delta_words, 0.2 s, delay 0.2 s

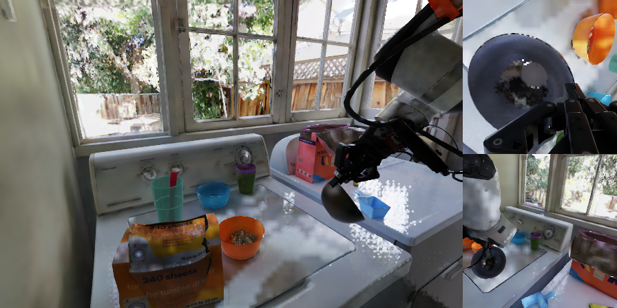R 251 227 501, -62 79 4, -79 -62 -5, 3. Camera 396, 0 29 96, 100 1 0

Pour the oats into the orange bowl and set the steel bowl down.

R right 67 down 2 away 21 tipaway 1 ccw 1 tipright 15 close 2
